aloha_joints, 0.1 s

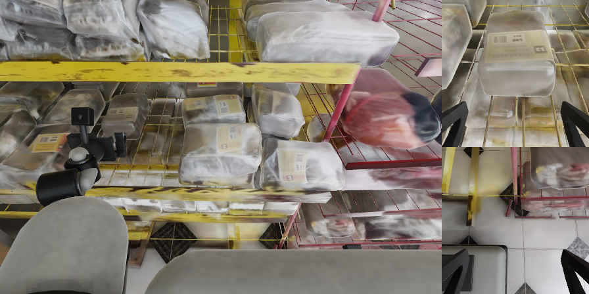R joints 59 67 5 -127 45 7 19, 236 -281 -216, 62 0 -79, 1 -100 0, 89. L joints 25 20 34 -136 21 44 -19, 514 384 71, 93 3 -36, 3 -100 0, 89. Torso joints 644. Base. Camera 64 61 505, 69 0 -73, 0 -100 0
[0.436, 0.349, 0.602, -2.374, 0.363, 0.769, -0.338, 0.99, 1.036, 1.165, 0.087, -2.217, 0.787, 0.122, 0.340, 0.99, 0.644, 0.000, 0.000, 0.000]

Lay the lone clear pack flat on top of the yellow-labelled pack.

[0.423, 0.357, 0.581, -2.352, 0.365, 0.767, -0.309, 0.99, 1.036, 1.165, 0.087, -2.217, 0.787, 0.122, 0.340, 0.99, 0.644, 0.000, 0.000, 0.000]
